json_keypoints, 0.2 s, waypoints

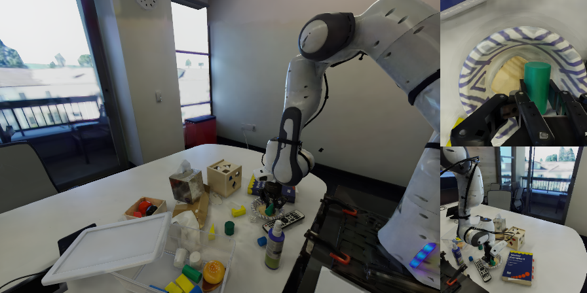R 406 -106 31, 0 0 -100, -100 6 0, 30. Camera 171 536 603, 59 -72 -37, -78 -63 -2
{"arm": {"points": [406.1, -106.4, 150.6, 431.2, -107.8, 30.6, 381.3, -105.0, 30.5]}}

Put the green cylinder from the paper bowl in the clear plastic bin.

{"arm": {"points": [407.9, -88.0, 192.4, 418.2, -89.0, 72.5, 398.0, -86.9, 72.4]}}
